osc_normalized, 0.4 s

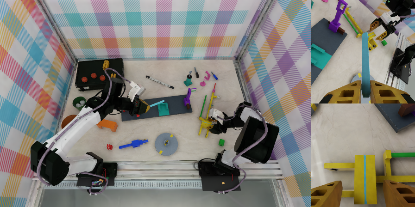R 223 -283 60, 23 67 -71, 94 -34 -1, 45. L 234 44 242, 14 -85 -50, -76 -42 50, 8. Camera -163 1 960, 50 1 -87, -1 -100 -1

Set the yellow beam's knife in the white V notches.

[0.016, 0.039, -0.043, 0.000, 0.000, 0.000, 0.02, 0.000, 0.000, 0.000, 0.000, 0.000, 0.000, 1.00]
